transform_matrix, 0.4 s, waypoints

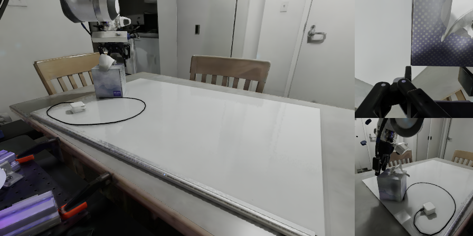R 626 364 121, 20 18 -96, -66 75 0, 66. Camera 35 -431 302, 72 54 -44, 60 -80 -1
matrix: -0.724 -0.660 0.202 0.626 -0.634 0.752 0.182 0.364 -0.272 0.003 -0.962 0.121; gripper: 0.066

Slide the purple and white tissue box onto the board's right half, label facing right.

matrix: -0.727 -0.657 0.202 0.616 -0.631 0.754 0.182 0.373 -0.272 0.005 -0.962 0.120
